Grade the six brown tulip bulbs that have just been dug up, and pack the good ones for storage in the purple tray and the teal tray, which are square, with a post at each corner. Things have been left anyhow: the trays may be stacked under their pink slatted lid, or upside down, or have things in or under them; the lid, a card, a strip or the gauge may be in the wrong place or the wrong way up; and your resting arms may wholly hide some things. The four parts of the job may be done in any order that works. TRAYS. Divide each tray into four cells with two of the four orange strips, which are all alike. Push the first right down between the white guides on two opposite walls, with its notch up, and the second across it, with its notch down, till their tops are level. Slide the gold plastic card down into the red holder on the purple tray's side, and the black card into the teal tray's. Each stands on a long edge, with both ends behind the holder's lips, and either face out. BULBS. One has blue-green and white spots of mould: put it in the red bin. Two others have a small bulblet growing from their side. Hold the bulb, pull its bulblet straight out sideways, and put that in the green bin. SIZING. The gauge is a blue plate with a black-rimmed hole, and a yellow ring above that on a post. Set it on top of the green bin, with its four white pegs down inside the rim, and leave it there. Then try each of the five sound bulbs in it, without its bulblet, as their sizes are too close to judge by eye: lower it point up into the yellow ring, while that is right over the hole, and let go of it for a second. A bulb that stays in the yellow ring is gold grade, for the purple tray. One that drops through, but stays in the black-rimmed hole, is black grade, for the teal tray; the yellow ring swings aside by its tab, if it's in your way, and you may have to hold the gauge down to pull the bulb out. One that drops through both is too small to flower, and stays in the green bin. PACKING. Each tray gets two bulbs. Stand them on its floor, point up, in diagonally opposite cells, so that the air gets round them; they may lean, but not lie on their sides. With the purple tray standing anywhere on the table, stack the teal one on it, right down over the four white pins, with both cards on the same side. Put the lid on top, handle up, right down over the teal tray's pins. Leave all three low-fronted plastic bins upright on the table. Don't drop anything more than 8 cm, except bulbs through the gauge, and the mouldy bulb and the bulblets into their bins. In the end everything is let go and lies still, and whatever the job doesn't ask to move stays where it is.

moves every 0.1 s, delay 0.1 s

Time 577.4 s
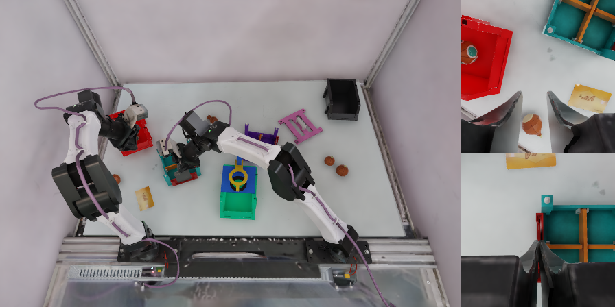C561 R449720351423561479470496595001 L413708374537585537566505425024

R500467500
R501467499
R511462510502505508500
R522457521503510517500
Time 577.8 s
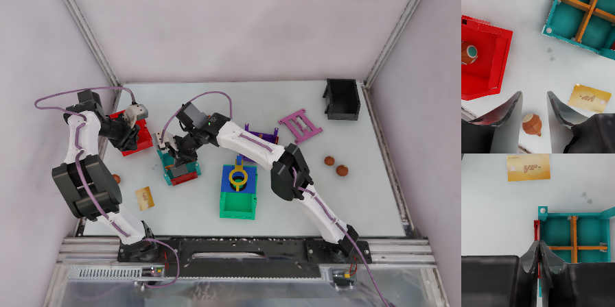C561 R447710351422559479470494595001 L413708374537585537566505425024

R528459525505511521500
R522438533510512527500
R503429530513508527500 L524489503507511495500
R493439517511504521500 L549477506515521490500
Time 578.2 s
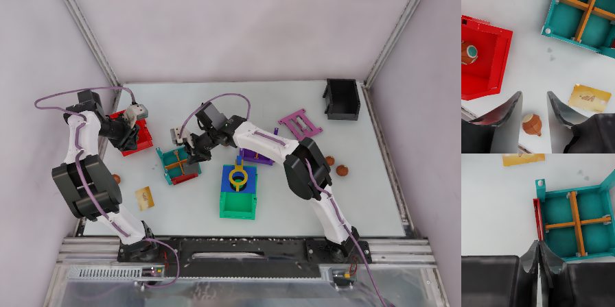C561 R458711356416553486480495598000 L413708374537585538565505425024

R496450513510503519500 L571467508521531485500
R506458513508505518500 L583462508525536482500
R528453522511508525500 L585464508525538480500
R542439534516511533500 L583466508524538479500
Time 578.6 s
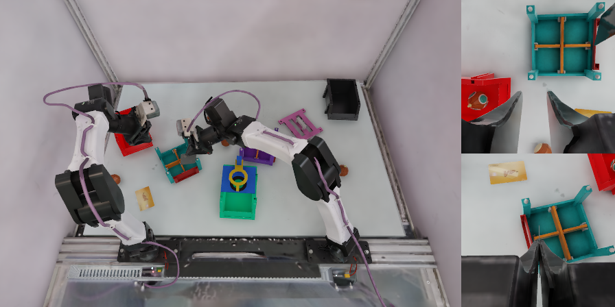C561 R459706359410542491484487598001 L431697377556572541544515412024

R554427544522512539500 L583466510525538479500
R556419549528512542500 L582462511526538479500
R555419541532509541500 L582461513526538479500
R555425530533506539500 L581465513525538478500
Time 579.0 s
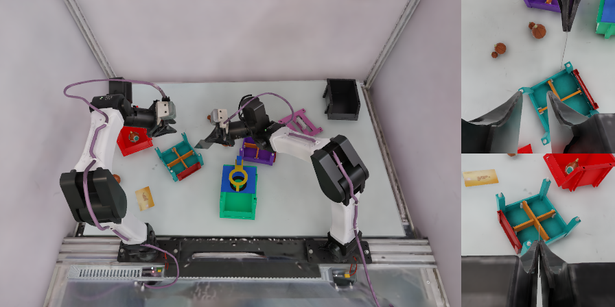C561 R477699372402517507503475597000 L456685378580551530514533407024

R536436514527503529500 L556481510516527483500
R519444503521501520500 L532494506509516489500
R505455496514500513500 L512502503503507494500
R500468492508500508500 L504504503500503496500
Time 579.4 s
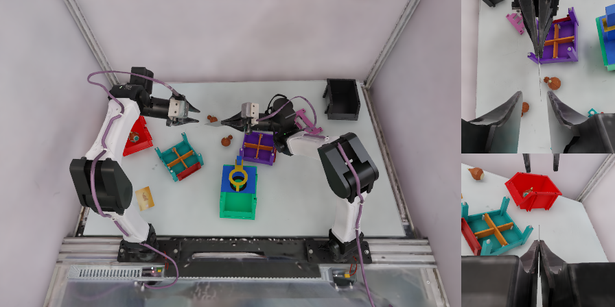C561 R489689380401491512515458590001 L473676379592536514495549413024

R500477494505501506500 L503506504499502497500
R500481495503502504500 L503506504498501497500
R500482496502502504500 L502507504
R500484497501502503500 L501507503
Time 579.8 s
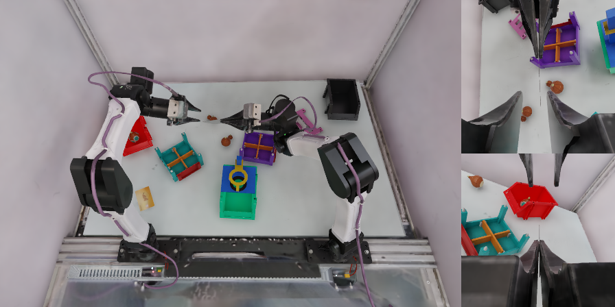C561 R489686378401488510515455588001 L474676379593533513494550414024

R501484499502502503500 L500505501
R501489501501502502500 L500504500
R501497503 L499503499
R500503503 L499503499
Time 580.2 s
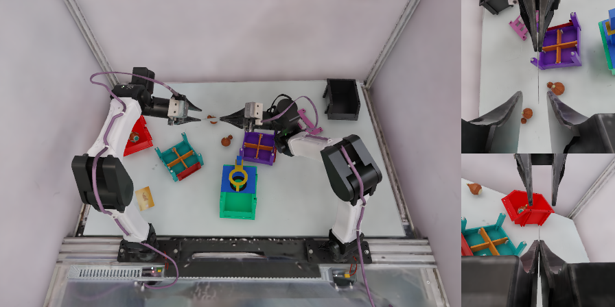C561 R489681377402484510516453587001 L474677380594532513495550414024

R500505503 L499503499
R500505502 L499503499
R500505501 L499503499
R500505501 L499503498
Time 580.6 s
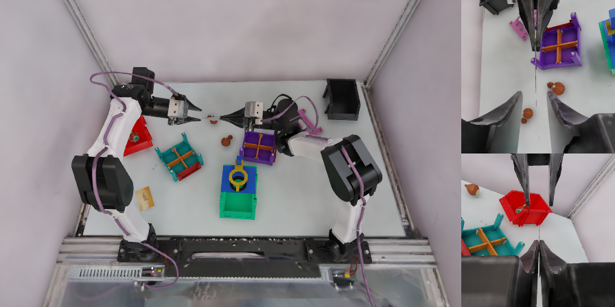C561 R489681378402484511518454587001 L474677380594532513495550414024

R500505501 L499503499
R500505501 L499502499
R500504501
R500504501
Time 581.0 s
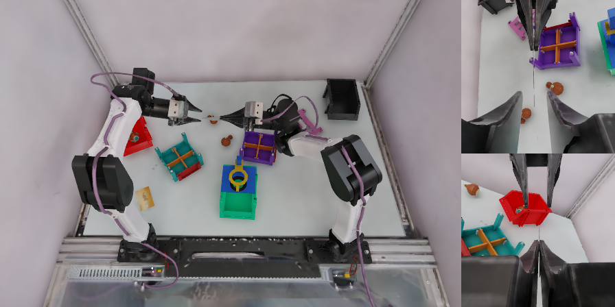C561 R489681378402484511518454587001 L474677380594532512495549413024

R500504501
R500504501
R500504501
R499504500
R499503500
R500503500
R500503500
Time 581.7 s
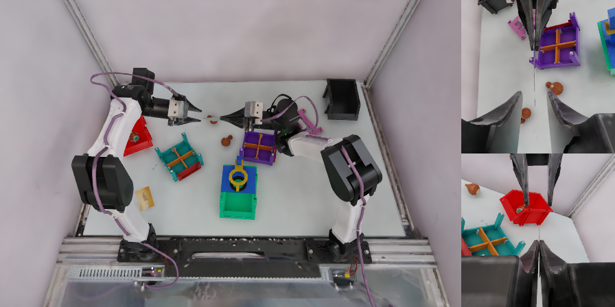C561 R489681378402484511517454587001 L474677380594532513495549413024

R500502500
R500502500
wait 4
L507505502
L513509503
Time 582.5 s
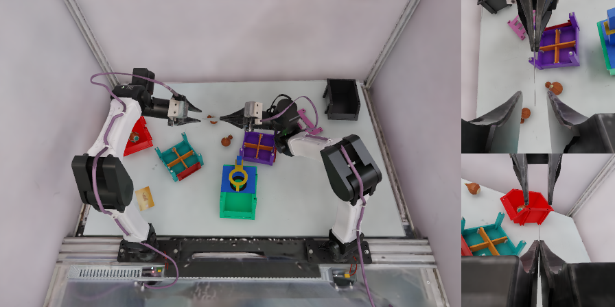C561 R489682378402485511517455587001 L474678380594532512495549413024

L516510505
L517505507504501501500
L516501508506501502500
L514501508506501502500
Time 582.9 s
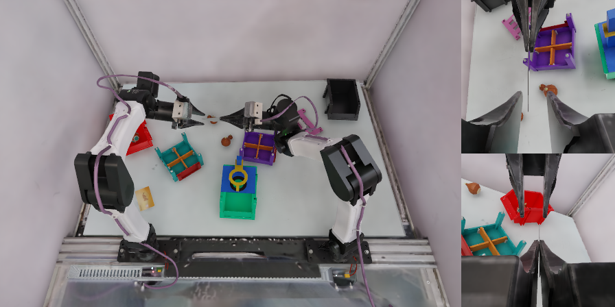C561 R489682378402485511517455587001 L476682380594532512496545411024

L511504507505500502500
L511504507504500502500
L511505507504500502500
L511504507505500502500
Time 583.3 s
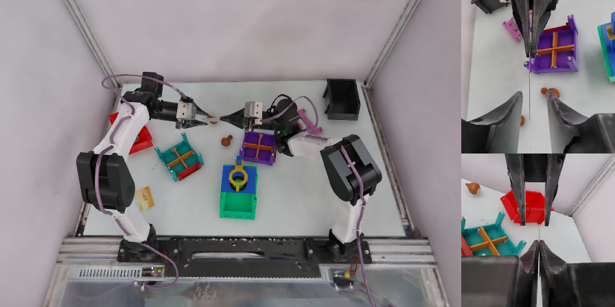C561 R489682378402485511517455587001 L479683381594531511495546411024

L510504507505500502500
L507503506504500503500
L505500506505500502500
L505499505504500502500
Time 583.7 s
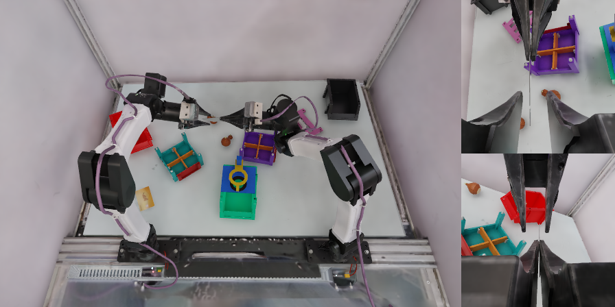C561 R489682378402485511517455587001 L480684382594531511495546411024

L505499505504500502500
L505499505504500502500
L504499504504500502500
L502499504503500502500
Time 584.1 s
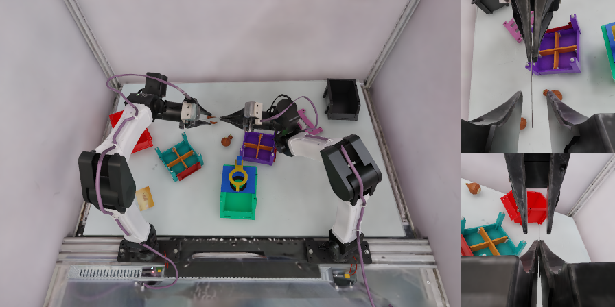C561 R489682378402485511517455588001 L481684382594532512495547412024

L500499503
L500499502
L500498501
L501497501
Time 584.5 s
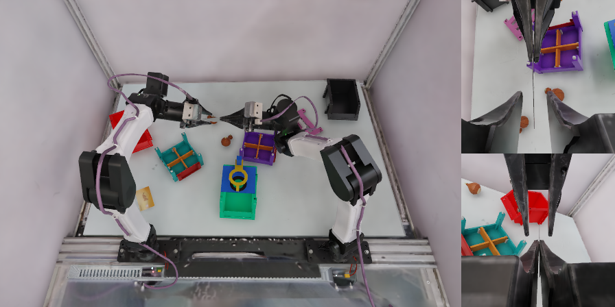C561 R489682378402485511517455588001 L482685383593534513494548413024

L501497501
L501497501
L500498500
L500499500
hold
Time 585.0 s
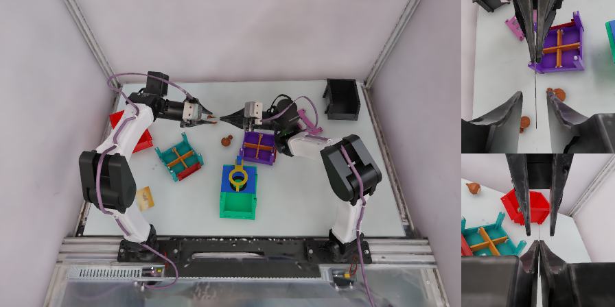C561 R489682378402485511517455588001 L482684383593533513494549413024

hold
L500499499500500499475
L500500499500500499475
L500500499500500499484
hold
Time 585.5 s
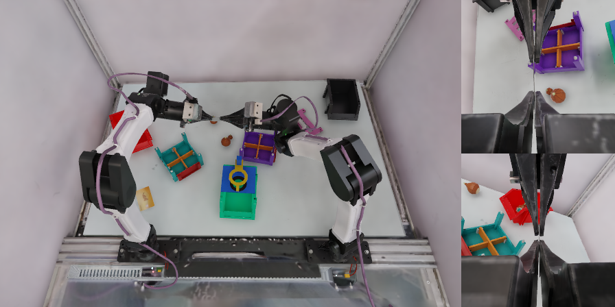C561 R489682378402485512518454587000 L482684383593534513494549413000

hold
hold
hold
hold
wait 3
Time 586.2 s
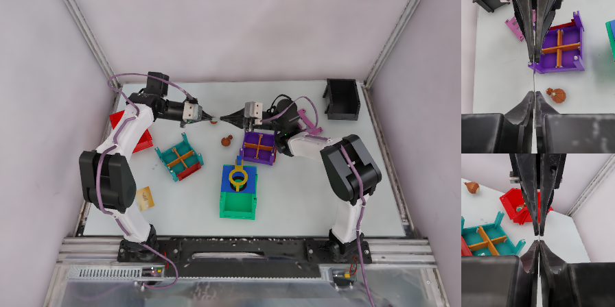C561 R489682378402485512518454587001 L482684383593533513494549413000

L500498499
L500498499
L500498499
L500498499
L500498499
L500498499
L500498499
L500498499
L500498499
L500498499
L500498499
L500498499
L500498499
L500498499
L501498499
L500498499
L500498499
hold
L501498499
L501498499
R499499500500500500526
R499499500500500500526
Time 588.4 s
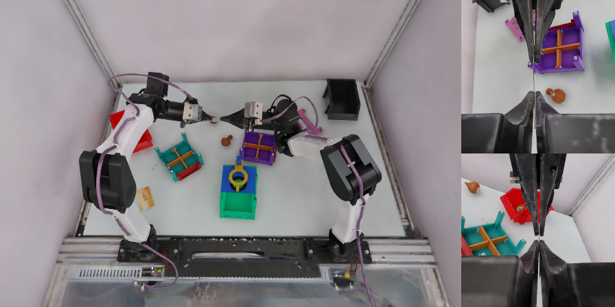C561 R489682378402485512517455587002 L482685383594533513495549413000

R499499500500500500522
hold
L499503502
L499503502
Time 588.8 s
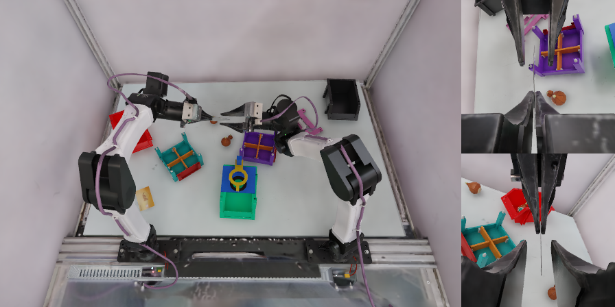C561 R489682378402485511517455588026 L482683382594532512495550413000

L499503502
R510497499 L499503502
R519495497 L499503501
R533492493 L499503501
R544489489 L500503501
R538489492 L490513494492490507500
R523491494 L479523486485480513500
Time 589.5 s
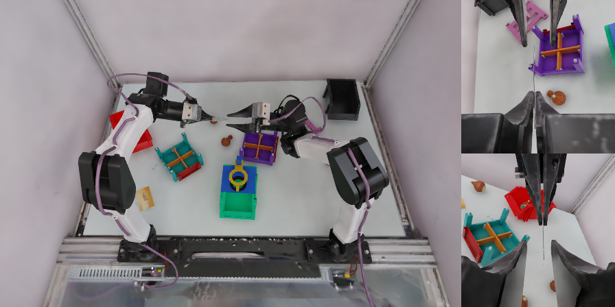C561 R496681376402486511517456588026 L482683382594532512495549413000

R509498495 L469533478478470518500
R503504495 L464534475476465521500
R503505496 L463534479476463521500
R504505497 L463539481475462522500
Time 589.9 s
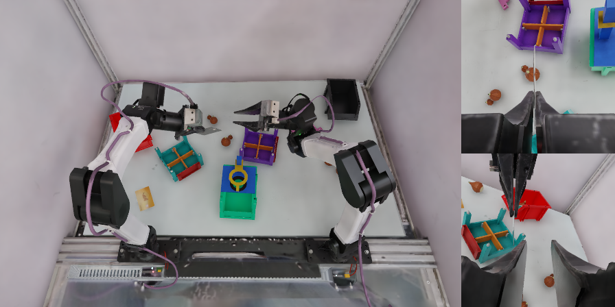C561 R500678376402485511517454587026 L475690375584548525509533406000

R503504497 L463543481474462521500
R503501499 L462543479474463521500
R502498500 L464539479476466520500
R502497501 L466535479478468518500
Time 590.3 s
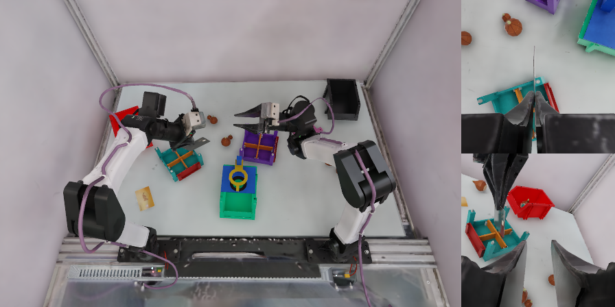C561 R500680375402485511516455588026 L466700370564569534534515407000

R501497500 L472535482483474515500
R501498500 L476537484486478513500
L482542489491485510500
L488545494495489507500
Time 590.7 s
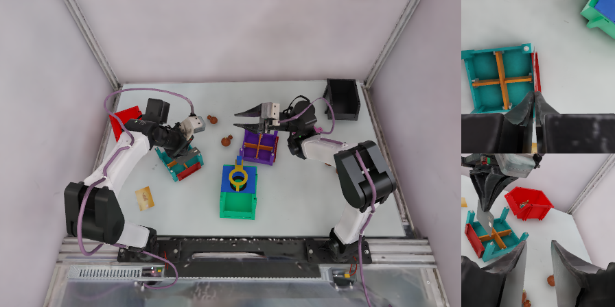C561 R500679374402485511517455588026 L459710365547582533552505415000

L492534500499493505500
L496521505501495503500
L498508509503497502500
L498507508503497502500
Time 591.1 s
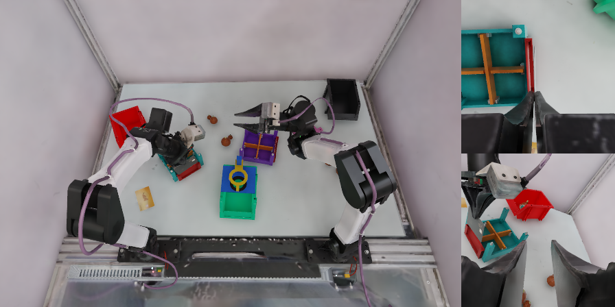C561 R500679374402485511517455587026 L457718362542585532557502418000

L498508505502497502500
L498508504501498503500
L498508503500498502500
L498505502
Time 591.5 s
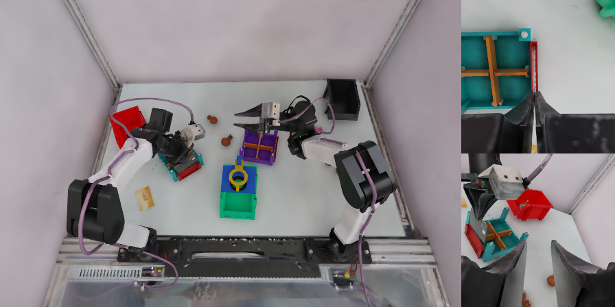C561 R500679374402485511517455588026 L457718364541585534558505419000

L498505501
L499504499
L499502499
hold
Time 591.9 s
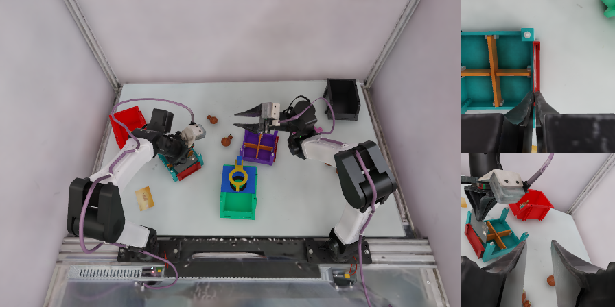C561 R500679374402485511517455588026 L456720364540585534559505419000

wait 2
L500503499
L501506499
L501507499
L501508499
L500508500
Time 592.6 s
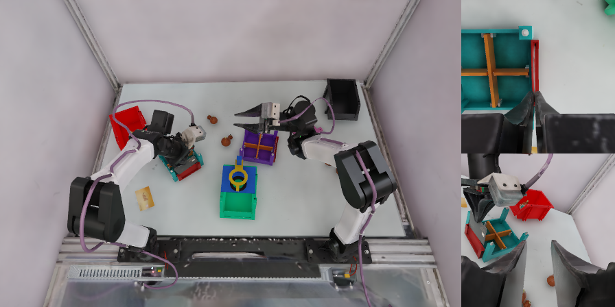C561 R500679374402485511517455588026 L456721364539586533559505419000

L500506501
L500505501
L499505500
L498505499
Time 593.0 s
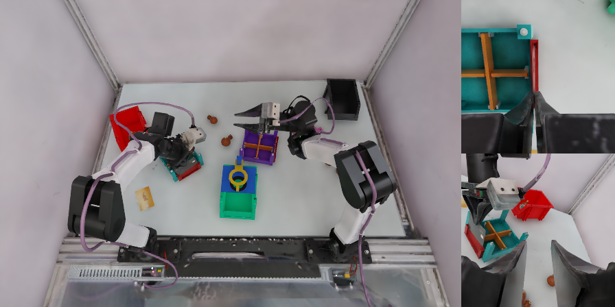C561 R500679374402485511517455588026 L456723363539586534559505419000

L497505498
L498505498
L497506498500501501500
L498507499499501502500
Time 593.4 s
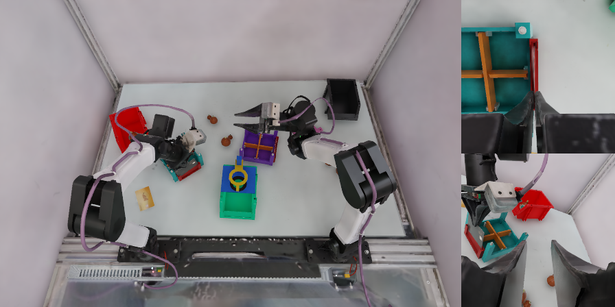C561 R500679374402485511517455588026 L456725363539585534559505419000

L499508500497501503500
L500510500496501505500
L501510501496500507500
L501504502497500506500
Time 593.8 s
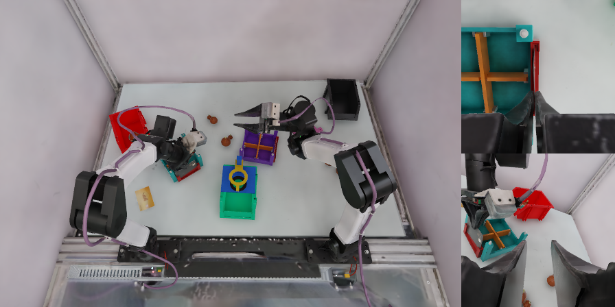C561 R500679374402485511517455588026 L456729363538587531559504419000

L501501504498500506500
L501501505497500506500
L502501505498500506500
L502503505497500506500
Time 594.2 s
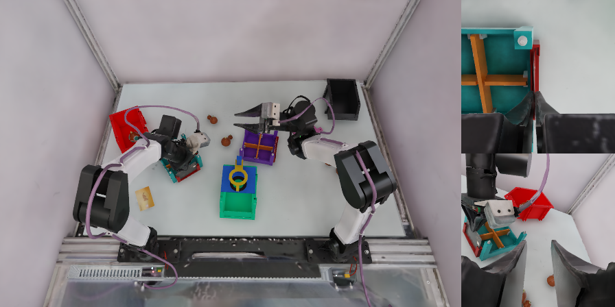C561 R500679374402485511517455588026 L456731363533590528558504419000

L500500500500500500500
L500500500500500500500
hold
hold
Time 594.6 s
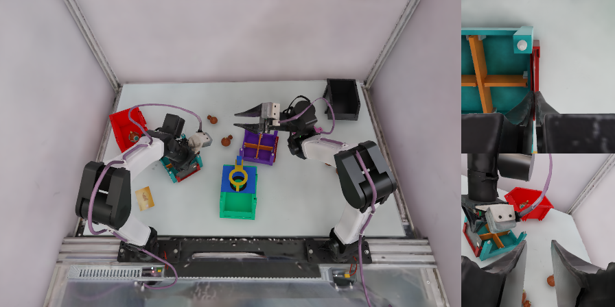C561 R500679374402485511517455588026 L457731363531591526558504418000

L501500499501500499515
L501500499501500499515
L501500499500500499513
L501496501
L501495502
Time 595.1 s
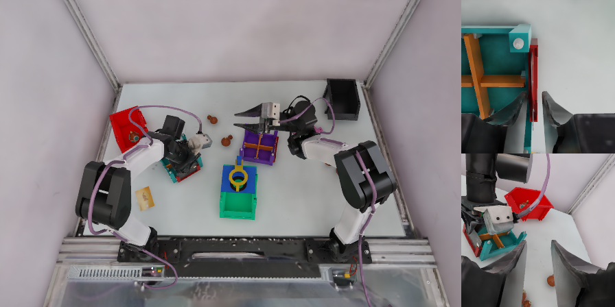C561 R500679374402485511517455588026 L457732362531592526558504418014

L502495502
L502495502
L502495502
L502495502
L501486502
L501477501
L500468501
L499465498
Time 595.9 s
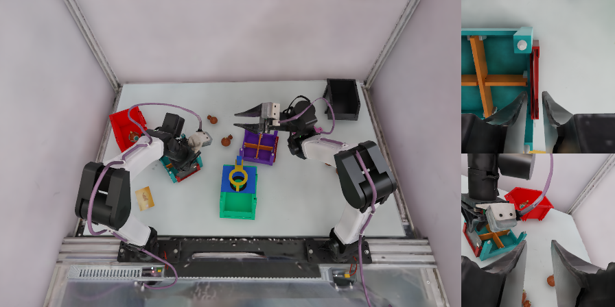C561 R500679374402485511517455588026 L457730363531591526558504418014

L498468495
L497473492
L483483479496487502510
L470490466494474502510
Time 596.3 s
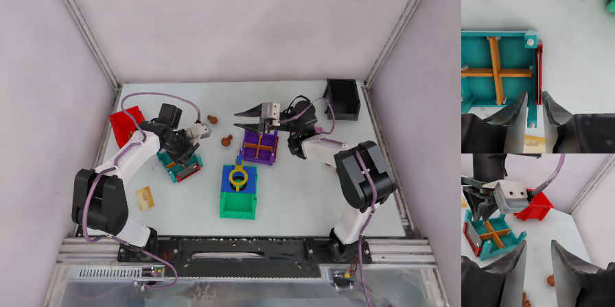C561 R500679374402485511517455588026 L457719364532590529558506419015

L457497458494463503518
L448505454493455504511
L445515460492452505518
L444520464491451505511
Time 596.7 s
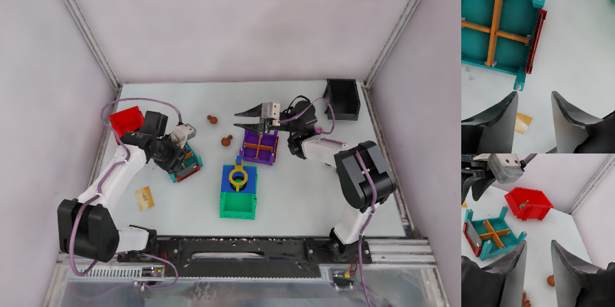C561 R500679374402485511517455588026 L449714356526590536576504436034

L443524473492451504518
L442526479493451504511
L441529487494452504518
L441531494496452504511
